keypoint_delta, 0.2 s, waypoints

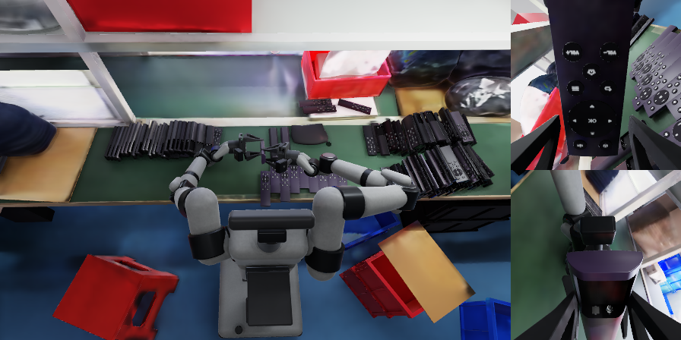R 46 979 566, -94 22 25, -2 -79 62, 41. L 34 1038 639, 100 -1 2, 2 79 -61, 58. Camera 1194, 1 89 45, 100 -1 0

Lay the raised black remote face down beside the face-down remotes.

R500500500500493505500507495 L498500500500503496500496502
